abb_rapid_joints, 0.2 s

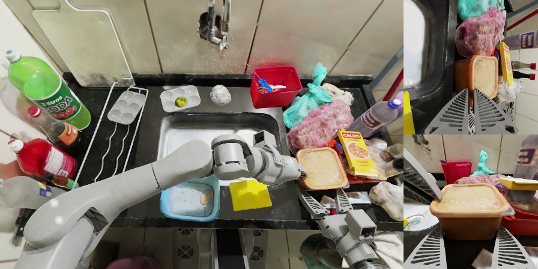R joints -144 -33 11 -139 32 -14 -13, 402 -276 21, 89 9 -44, 9 -100 -1, 116. L joints 31 36 73 -108 -152 17 46, 421 -203 88, 7 -74 -67, 7 -67 74, 9. Camera 242 97 735, 44 1 -90, 1 -100 -1
T_ROB_R: MoveAbsJ [-144.2,-33.3,10.6,-139.5,32.1,-13.9,-13.4], vmax, fine, tool0;
T_ROB_R: g_MoveTo 115.9;
T_ROB_L: MoveAbsJ [30.6,35.7,72.9,-108.1,-152.0,17.0,46.1], vmax, fine, tool0;
T_ROB_L: g_MoveTo 9.2;

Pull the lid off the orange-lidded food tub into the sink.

T_ROB_R: MoveAbsJ [-144.1,-33.2,10.5,-139.4,32.1,-13.9,-13.4], vmax, fine, tool0;
T_ROB_R: g_MoveTo 108.2;
T_ROB_L: MoveAbsJ [26.7,32.4,72.9,-107.9,-155.4,14.5,53.6], vmax, fine, tool0;
T_ROB_L: g_MoveTo 0.0;
